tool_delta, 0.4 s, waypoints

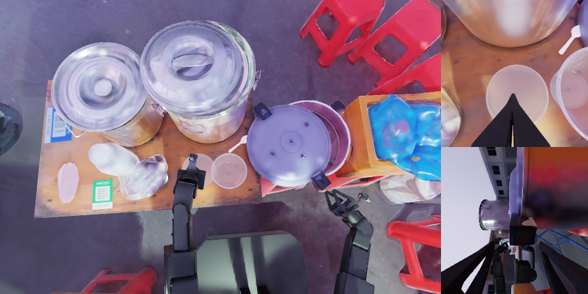R 434 1047 58, -61 1 79, 2 100 0, 75. L -108 1016 150, 10 82 56, 98 0 -19, 0. Camera 1068, -1 97 23, 100 1 0

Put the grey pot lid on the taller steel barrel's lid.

R499500503501500501499 L500501500499500500500
